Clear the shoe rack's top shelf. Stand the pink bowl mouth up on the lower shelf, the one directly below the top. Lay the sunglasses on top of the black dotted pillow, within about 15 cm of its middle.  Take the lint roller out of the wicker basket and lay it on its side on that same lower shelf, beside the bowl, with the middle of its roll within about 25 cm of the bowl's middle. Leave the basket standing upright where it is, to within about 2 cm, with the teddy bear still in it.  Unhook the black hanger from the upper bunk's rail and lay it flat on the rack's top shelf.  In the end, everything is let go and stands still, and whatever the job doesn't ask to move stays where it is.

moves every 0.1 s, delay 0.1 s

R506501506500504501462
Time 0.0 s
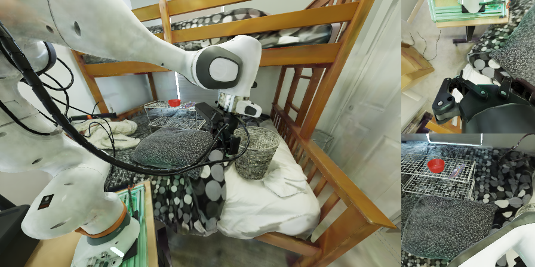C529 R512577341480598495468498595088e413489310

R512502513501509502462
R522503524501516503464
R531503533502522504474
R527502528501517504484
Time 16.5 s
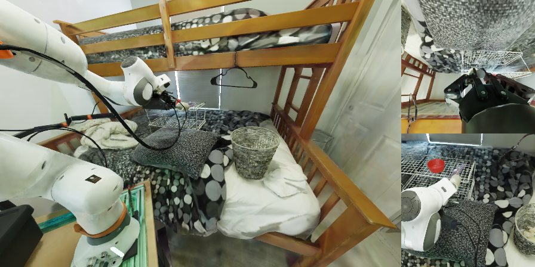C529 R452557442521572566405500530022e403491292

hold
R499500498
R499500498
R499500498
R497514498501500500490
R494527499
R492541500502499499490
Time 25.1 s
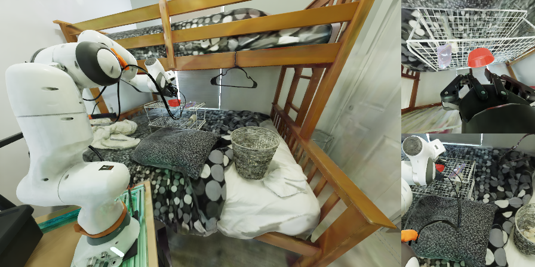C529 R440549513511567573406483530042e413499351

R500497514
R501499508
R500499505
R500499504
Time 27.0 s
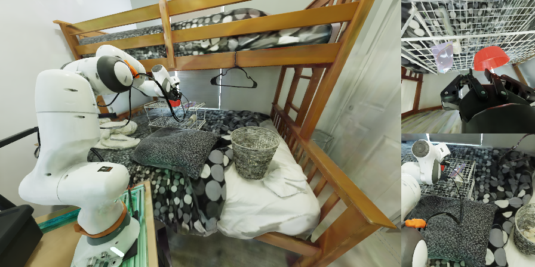C529 R448562519514569571407484534042e415506361

R505510514503498500500
R504509514503498501500
R504509513503498501500
R504507511503498500500
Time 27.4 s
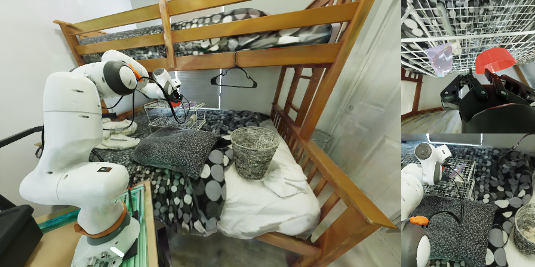C529 R448566522514569571408484535042e416509364

R504506510503498500500
R503505509503498500500
R502505509503498500500
R502505509503498500500
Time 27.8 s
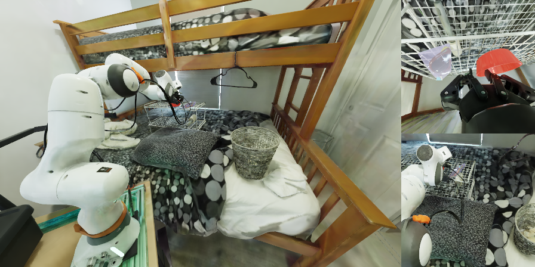C529 R449568524515569571408484535042e416511366

R503505510503498500500
R503504509503498500500
R503502507503498501500
R502500505503498501500
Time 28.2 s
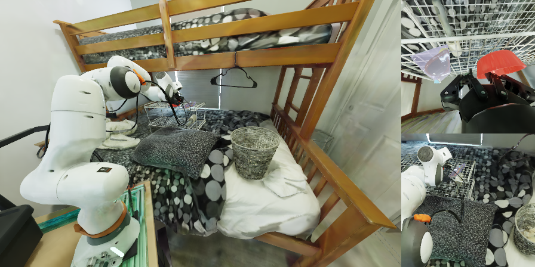C529 R449570526515569571408484535042e416513368

R502498504503498501460
R502497503503498500460
R502497503503497500461
R502498503503497500470
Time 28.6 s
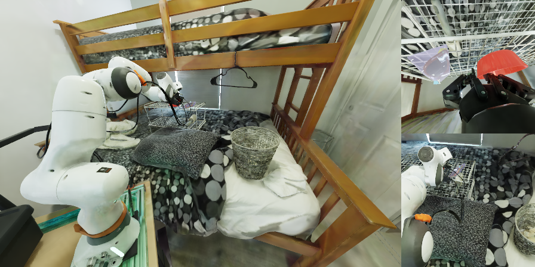C529 R449570526514569571408483534020e417513368

R502499502502498500480
R502500501501499499490
R500501500500499499494
R499501500500499500494
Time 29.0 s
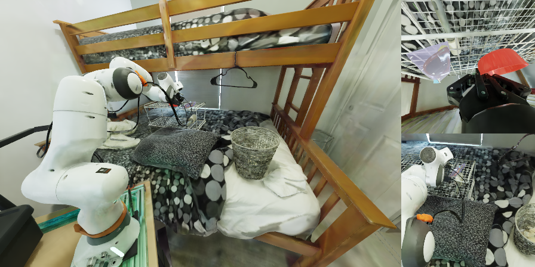C529 R450570527513567573407483533006e417513368

R499501500500499500494
hold
hold
hold
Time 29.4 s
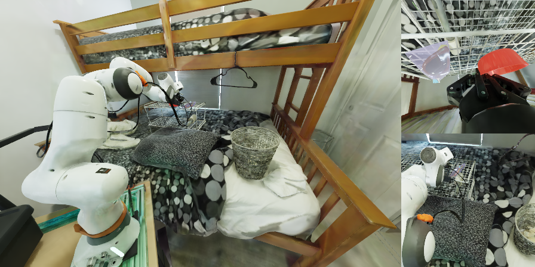C529 R450570527513567573407483532006e417513368

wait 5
R491494491497503500494
R482488482495506500494
R475481472494507499494
R470475462493507500494
R475474457494507500494
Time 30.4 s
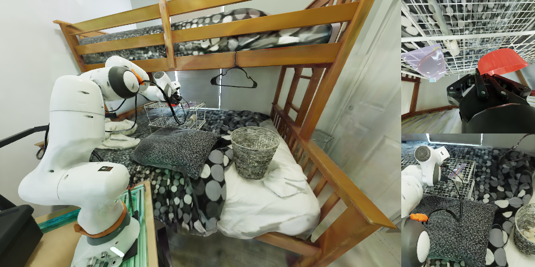C529 R441566524515569570407485535006e413510365

R483473449496505500494
R488475443498504500494
R489477439499502500494
R492482448
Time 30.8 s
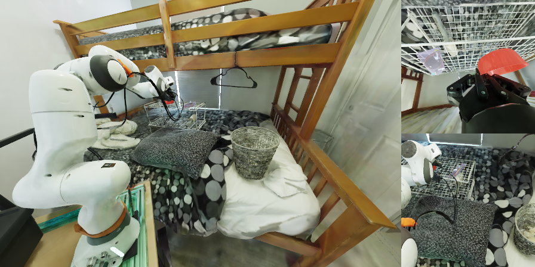C529 R437560516517570569407488535006e410504357

R490485446501501502494
R489488445
R486490441503501502494
R489492450502501502494
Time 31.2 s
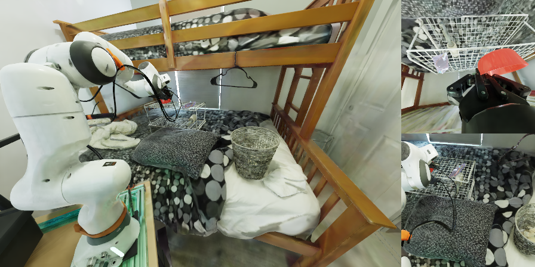C529 R433555503517569571407488534006e411497345

R488503449501503504494
R489513449500506505494
R488522448499508506494
R491518457499507506494
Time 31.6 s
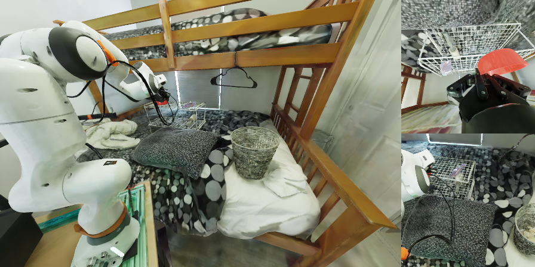C529 R429560493518570569408487537006e412493337

R492522461499509507494
R494525464498510507494
R494532463498512508494
R495525469498510507494
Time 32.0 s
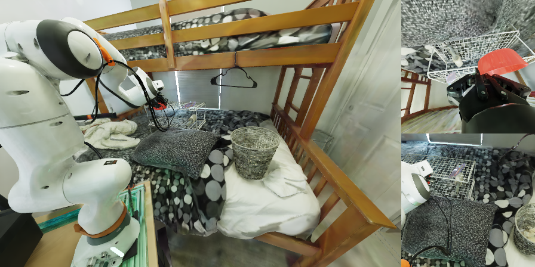C529 R427568486519572566411484543006e413492333

R496528472498510506494
R496530475498511506494
R497536475498512506494
R499528480499510505494
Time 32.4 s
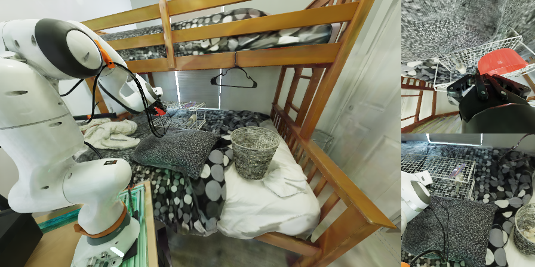C529 R425578480521576562416481551006e413492333

R506527495500507503494
R513527510502505501494
R517531521503503500494
R516524520503503500494
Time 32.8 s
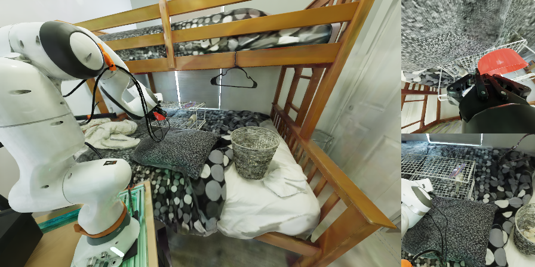C529 R426589480521577560418480554006e412494338

R518520529504502499494
R519516536505500498494
R522515543506499497494
R519512536505500497494
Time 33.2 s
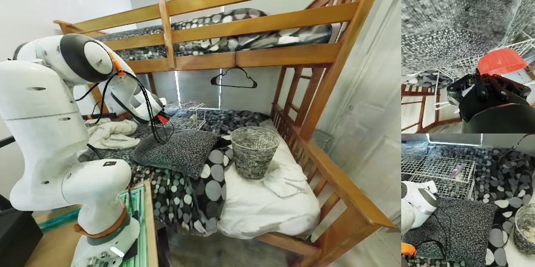C529 R429595487521575562417480552006e411497347

R520513537505499496494
R520514540505498496494
R522515544506498496494
R519511536505498497494
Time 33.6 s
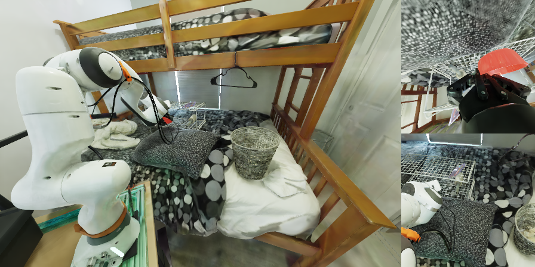C529 R434601498522572565415481549006e411505358

R519513537505498496494
R519514539505497496494
R518512538504497496494
R516512535504497496494
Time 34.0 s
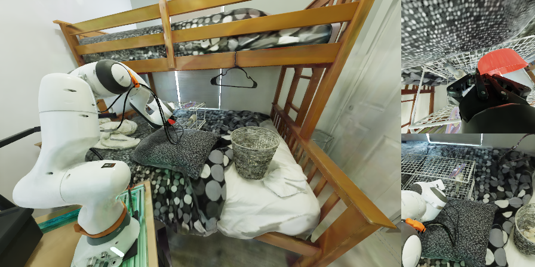C529 R438606505522570568414482547006e411511366

R514511532503498497494
R511511529503498498494
R509510527503499499494
R507505521
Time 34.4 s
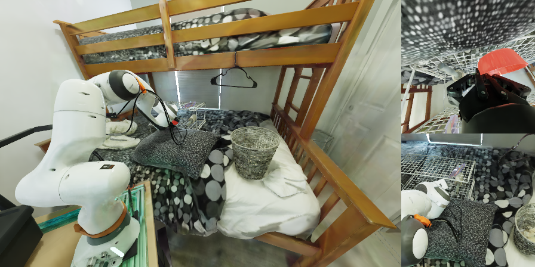C529 R441612513522569569412483545006e413518373

R506504519
R505504517
R505503516
R504501513
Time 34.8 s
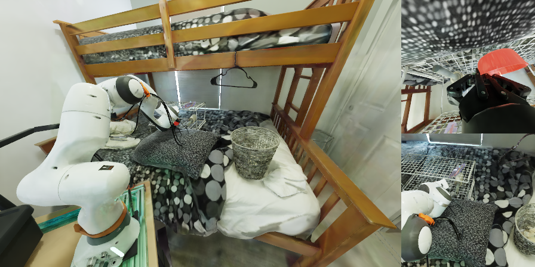C529 R443615517522568570412483545006e414523376

R504500511
R504500511
R505500511
R505501511
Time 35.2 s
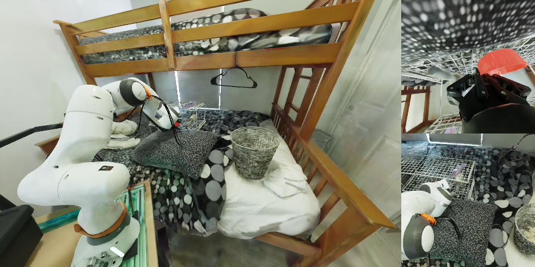C529 R443617519522568570412482544006e415525378

R505502511
R505500509
R504498507
R503498505
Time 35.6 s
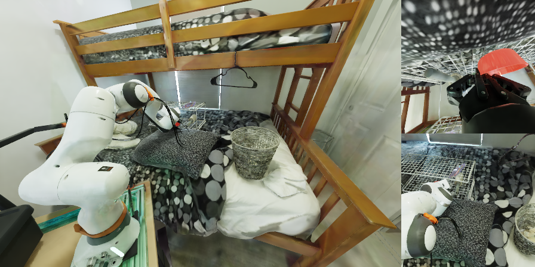C529 R444618521522568570412482544006e416527379

R503498503
R502497503
R502497502500501499524
R502498501500501499524
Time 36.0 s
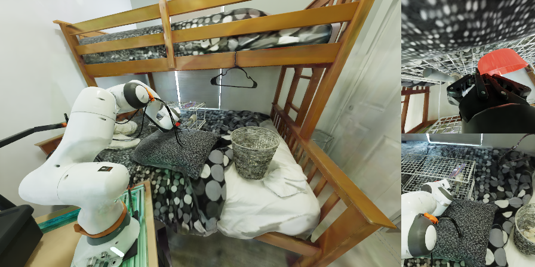C529 R444617521522567571412482544012e416528379

R502498500500500499523
R502499500499500499513
hold
hold
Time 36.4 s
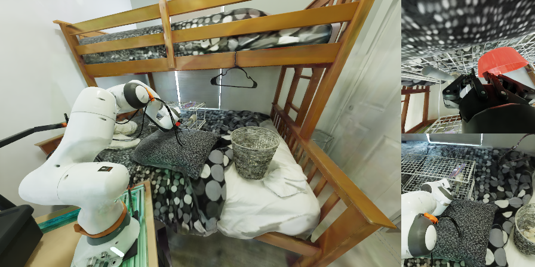C529 R444617522523567570412483544030e416528379

hold
hold
hold
hold
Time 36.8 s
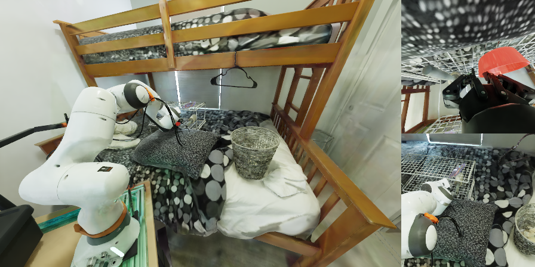C529 R444617522522567570412483544030e417528379

hold
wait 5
R497491489
R494483480
R491471466499501500500
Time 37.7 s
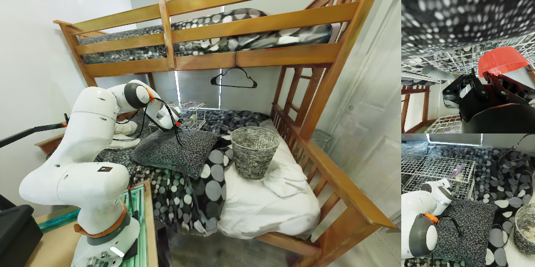C529 R444616521522567571412483544030e416525378

R488462454498501500500
R487452445495502500500
R489446438492503500500
R491442434489503499500
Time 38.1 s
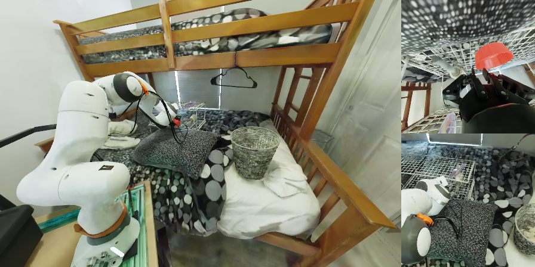C529 R442604513524569569413485546030e414515369

R490440433488503499500
R492440434488503500500
R494442436488503500500
R504442447489503501540
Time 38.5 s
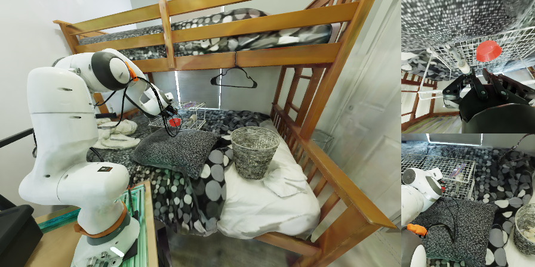C529 R440582497529576558414493551032e415500351

R513442458489504501540
R527445479492504501540
R538448497494504500536
R546453517496504500527
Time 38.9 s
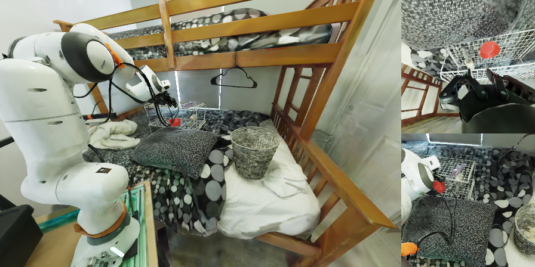C529 R444565489530581551416498554060e415495342

R550458530497505500518
R545466535497504500509
R539474537498504500500
R526487531
